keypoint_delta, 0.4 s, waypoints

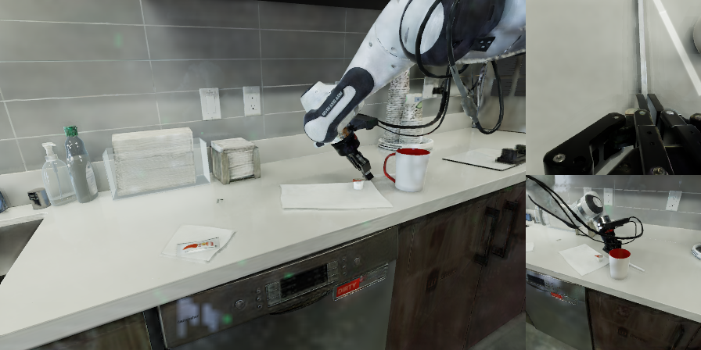R 332 297 863, 58 81 6, 10 -1 -99, 6. Camera 314, -1 31 95, 100 5 0

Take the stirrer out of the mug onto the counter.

R500499501502500494500500506
